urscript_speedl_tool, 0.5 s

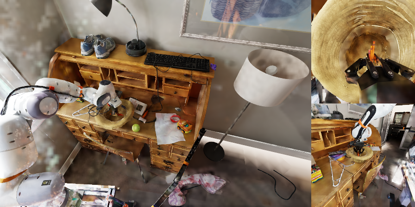R -314 965 736, 2 100 -1, -3 1 100, 19. Camera 1028, 0 75 66, 100 0 0

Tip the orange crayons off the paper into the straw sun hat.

speedl(in_tool([0.000, 0.000, 0.020, 0.00, 0.00, 0.00]), a=5)
rq_move(255)
